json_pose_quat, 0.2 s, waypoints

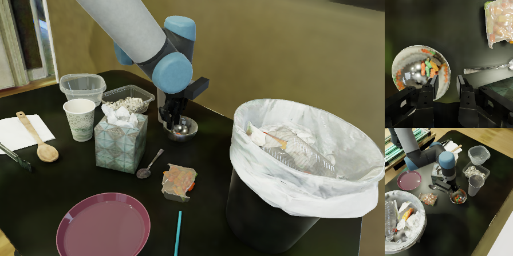R 628 -77 101, 9 2 -100, -98 -17 -9, 30. Camera 128 -482 507, 70 46 -54, 63 -77 15
{"arm": {"position": [0.628, -0.077, 0.101], "rotation": [0.035, -0.765, 0.643, -0.030], "gripper": 0.030}}

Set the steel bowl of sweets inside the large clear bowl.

{"arm": {"position": [0.626, -0.077, 0.070], "rotation": [0.033, -0.765, 0.642, -0.029]}}
